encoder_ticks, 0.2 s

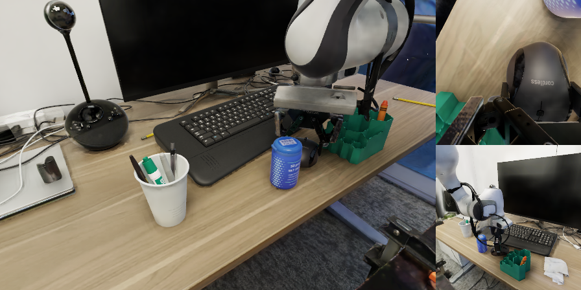R joints 16 45 -11 -110 12 153 47, 606 46 23, 0 -2 -100, 76 64 -2, 66. Camera 252 455 368, 75 -39 -54, -48 -87 -4
2234,2560,1918,800,2187,3789,2584,66

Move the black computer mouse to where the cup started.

2218,2570,1934,814,2200,3787,2575,26
